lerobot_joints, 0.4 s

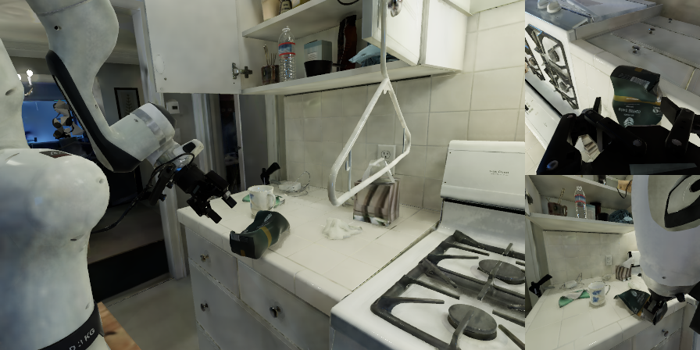R joints 20 -13 11 -156 -57 126 67, 389 65 112, 35 -60 -72, 2 77 -64, 89. Camera -32 -461 356, 71 67 -21, 67 -74 -6
{"j1.pos": 20.1, "j2.pos": -13.0, "j3.pos": 10.7, "j4.pos": -156.3, "j5.pos": -56.7, "j6.pos": 126.3, "j7.pos": 67.4, "grip.pos": 100}

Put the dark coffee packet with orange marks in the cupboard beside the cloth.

{"j1.pos": 25.6, "j2.pos": 5.1, "j3.pos": 20.3, "j4.pos": -151.3, "j5.pos": -68.1, "j6.pos": 105.5, "j7.pos": 82.7, "grip.pos": 100}
